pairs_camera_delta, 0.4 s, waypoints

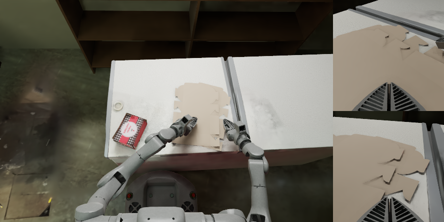R 362 63 1354, -23 -48 85, 96 -24 13, 1. L 178 52 1355, 59 -26 77, 67 68 -29, 1. Camera 1304, 2 -40 -92

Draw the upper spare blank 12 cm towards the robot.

R: position x=+3 y=+6 z=+23 rotation rx=+0.1 ry=+0.4 rz=+0.8 grip=+1 | L: position x=+2 y=+6 z=+19 rotation rx=+0.4 ry=-0.3 rz=+0.0 grip=+1
